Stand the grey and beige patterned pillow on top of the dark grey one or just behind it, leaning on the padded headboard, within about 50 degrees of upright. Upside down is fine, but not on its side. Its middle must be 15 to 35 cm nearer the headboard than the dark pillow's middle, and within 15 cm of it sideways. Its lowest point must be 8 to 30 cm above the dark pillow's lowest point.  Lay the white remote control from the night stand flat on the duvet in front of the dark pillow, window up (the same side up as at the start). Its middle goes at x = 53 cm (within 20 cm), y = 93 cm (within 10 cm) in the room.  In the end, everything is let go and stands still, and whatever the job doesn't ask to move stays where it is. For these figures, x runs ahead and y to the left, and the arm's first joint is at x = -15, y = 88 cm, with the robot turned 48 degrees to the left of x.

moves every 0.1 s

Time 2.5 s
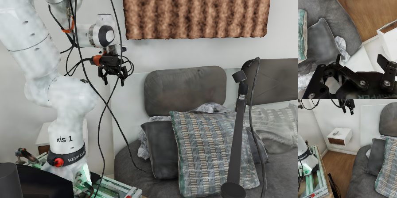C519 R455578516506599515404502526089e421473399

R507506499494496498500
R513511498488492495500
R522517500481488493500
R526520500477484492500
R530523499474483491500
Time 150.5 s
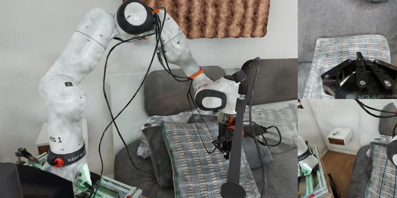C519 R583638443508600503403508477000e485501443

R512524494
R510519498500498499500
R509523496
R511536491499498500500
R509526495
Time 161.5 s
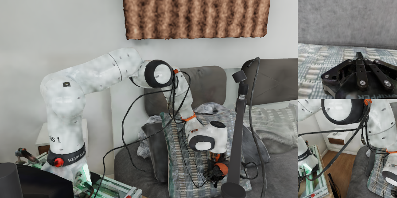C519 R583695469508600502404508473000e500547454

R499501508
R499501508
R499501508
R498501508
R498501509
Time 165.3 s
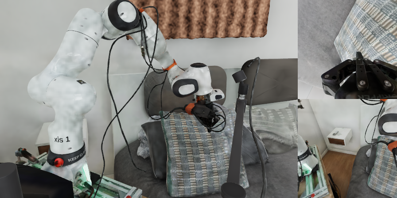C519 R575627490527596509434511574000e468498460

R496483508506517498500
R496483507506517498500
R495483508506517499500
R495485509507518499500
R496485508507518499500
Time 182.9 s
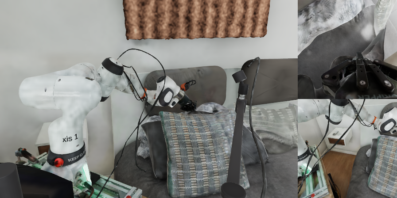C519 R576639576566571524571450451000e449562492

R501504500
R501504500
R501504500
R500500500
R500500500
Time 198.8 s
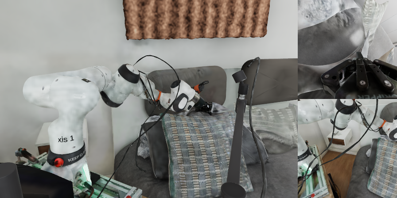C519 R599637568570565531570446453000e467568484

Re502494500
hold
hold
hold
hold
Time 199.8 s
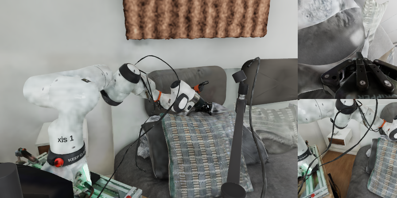C519 R599637568570565531570446453000e468566484

R500504501
R500504501
R500504501
R501504500
R501505499
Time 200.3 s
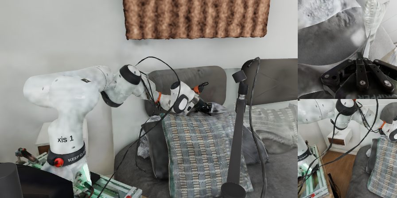C519 R599639569570565531570446453000e468568484

R501506499
R501506499
R501506499
R501506499
R500500500
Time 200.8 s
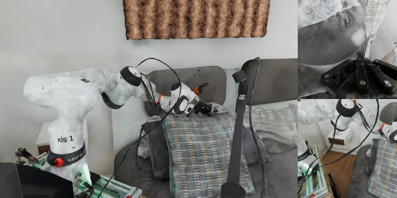C519 R599641569570564531570446453000e469569483

hold
hold
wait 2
R500490499
R500479500
R491477500500499502500
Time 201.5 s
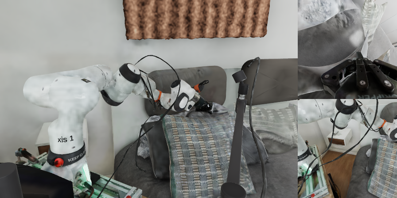C519 R599635569570565531570446453000e467565485

R481486499499498504500
R471497497497497506500
R468499496496498507500
R468499496497497507500
R468499496497497507500
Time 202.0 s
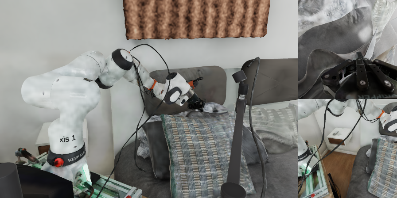C519 R584633568560574530578452460000e458548490

R469500496497497507500
R469499496497498507500
R468499497497497507500
R469499496497497506500
R482499497498498504500
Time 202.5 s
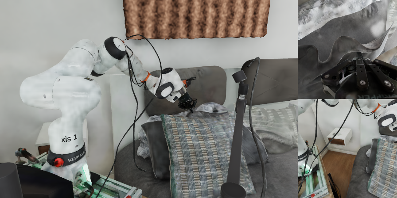C519 R568633566550582528585460467000e450535490

R485500498498499503500e497486497
R486502498498499504500
R485501499499499503500
R493504499
R499510500
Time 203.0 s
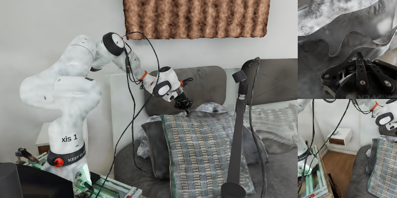C519 R561635565545585526588463470000e448531490

R503510500
R503505502
R502503502
R502505502
R502507501
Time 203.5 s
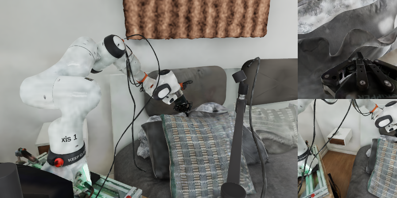C519 R561639565545585526588463470000e449533490

R503507502
R503504502
R503501502
R503500501
R502499502
R502499502
R502499501
hold
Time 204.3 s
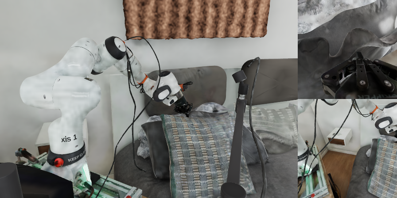C519 R562641565546585527588462470000e450535490

hold
hold
hold
R500502500
R500504500
R500505500
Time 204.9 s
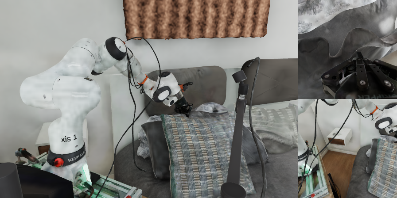C519 R562641565546585527588462470000e450535490

R501505500
R500505501
R500505501
R500504501
R501504500
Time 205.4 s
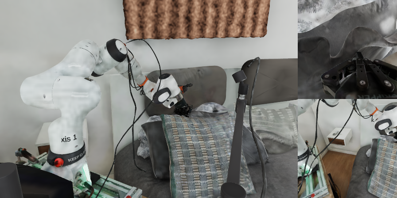C519 R562644565546585527588462470000e451537491

R500500500
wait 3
R500492500
R500483500
R498484504
R496492507
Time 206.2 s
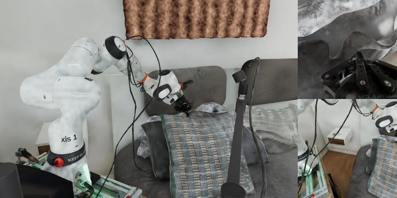C519 R562639567545585528588463470000e450535490

R496499508
R499499506
R500500505
R500502505
R499505506
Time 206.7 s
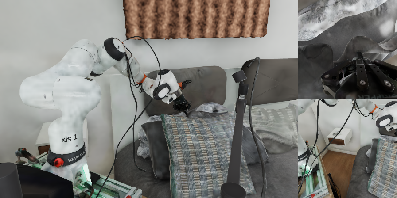C519 R560639570546585527588463470000e449537491

R499504506
R500502503
hold
hold
hold
hold
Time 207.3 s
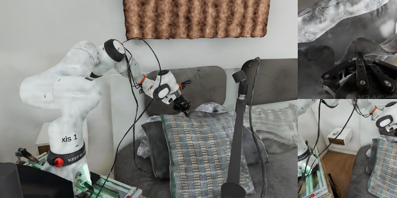C519 R560640571546585527588463470000e449538491

R500501500
R500504500
R500505500
R500505500
R501504501
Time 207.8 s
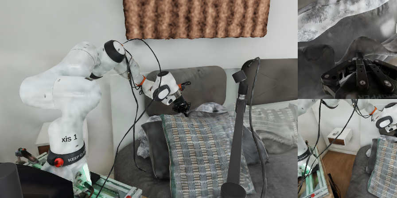C519 R560642571546585527588462470000e449539491

R501504501
R500500500
R500500500
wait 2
R500490500
R500479500
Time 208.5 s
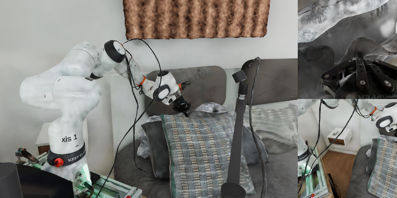C519 R560641571546585527587462469000e449539491

R498484502
R496497504
R498506506
R500504507
R499501507
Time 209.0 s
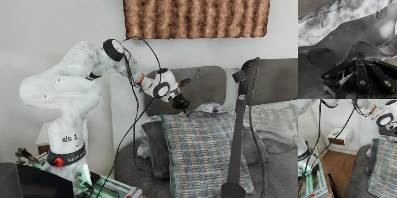C519 R559638574546585527588463470000e448538492

R499501504
hold
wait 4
R500502500
R500504500
R501505500
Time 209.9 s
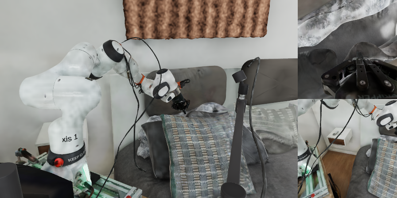C519 R559639575546585527588462470000e448540492

R501504501
R501504501
R500505501
R500506500
R501505501
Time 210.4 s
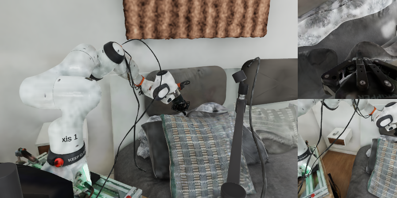C519 R559641575546585526587462470000e448541492

R501504501
R500504501
R500505501
R501505501
R501505501
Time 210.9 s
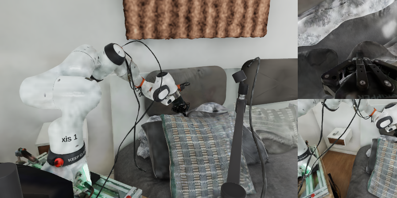C519 R559644575546585526587462470000e448543492

R500505501
R500505501
R500505501
R501505500
R501505500
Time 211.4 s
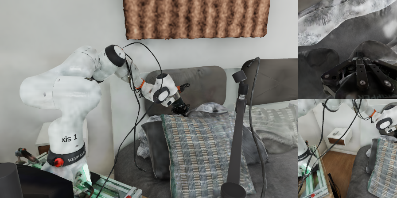C519 R559646575546585527587462470000e449545492

R501505500
R501506500
R501506500
R501506500
R501506499
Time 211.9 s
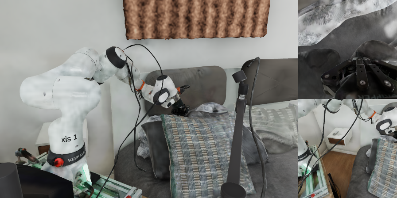C519 R559649575546585527588462470000e449546492

R500500500
R500500500
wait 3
R500488500
R500476500
R499467499
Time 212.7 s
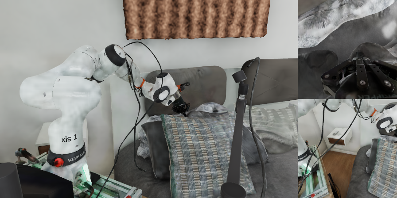C519 R560644576546584527587462469000e449544492

R497469498
R493477494
R488482491
R478490485
R471496481
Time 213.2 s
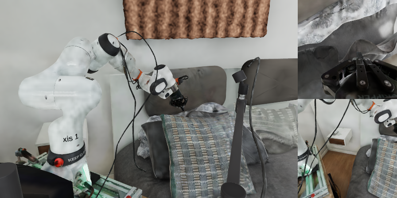C519 R553633572546585527588463470000e443531491

R467501478
R471500481
R483498488
R490504492
R491510493
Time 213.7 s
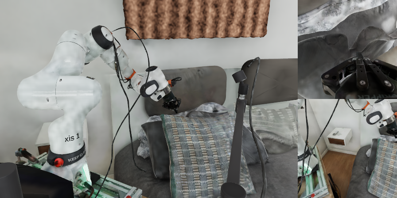C519 R543634564546585527588462469000e436524489

R493508496
R497507499
R500508501
R500511500
R501507502
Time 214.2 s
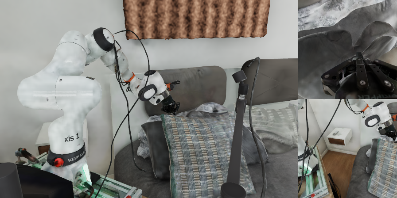C519 R542639563546585527587462470000e437525490

R500505502
R500505501
R501507500
R501508501
R500507502
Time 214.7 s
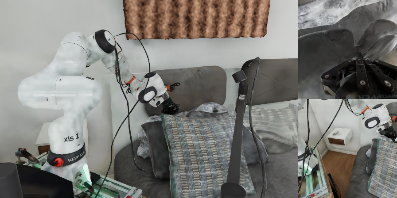C519 R542642563546585527588462470000e437527490

R500504502
hold
hold
hold
hold
R500502500
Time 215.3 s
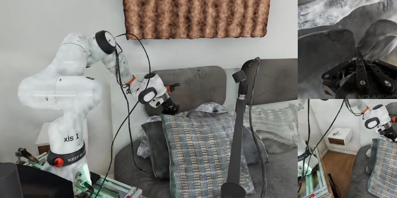C519 R542643563546585527588462470000e438528491

R500504500
R501505500
R501505501
R500505501
R500504500
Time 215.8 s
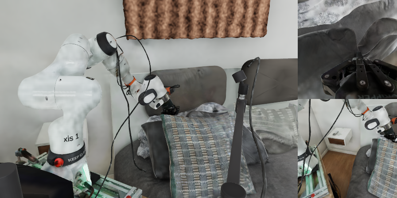C519 R542645563546585527588462470000e439529491

R500504500
R500505500
R500500500
R500500500
R499499499
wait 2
R499491500
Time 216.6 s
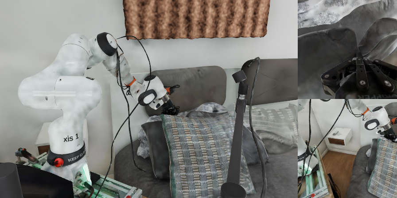C519 R542645563546585527587462470000e438530491

R499482500
R497483505
R496493508
R497500510
R499500509
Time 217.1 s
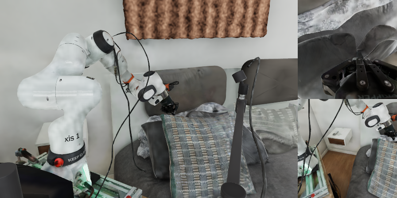C519 R540640567546585527588463470000e436528491

R499500507
R500502506
R500504506
R499503506
R499501504
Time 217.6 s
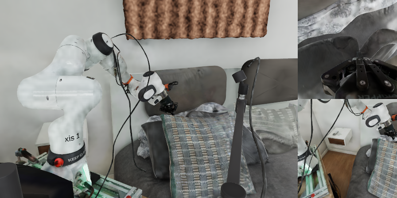C519 R539641570546585527588463470000e435531492

hold
hold
hold
hold
R501502501
